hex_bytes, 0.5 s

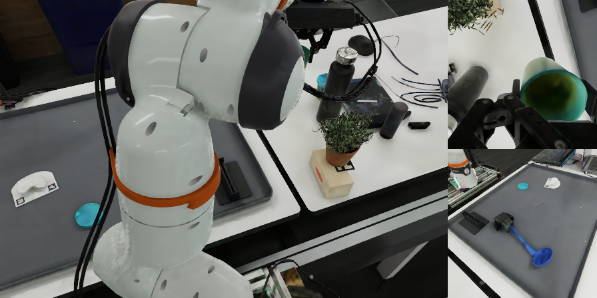R 181 554 749, -1 100 -3, -100 -1 2, 65. Camera 869, 0 77 64, 100 0 0

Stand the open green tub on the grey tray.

976B498EA7EB7F97FDB5A
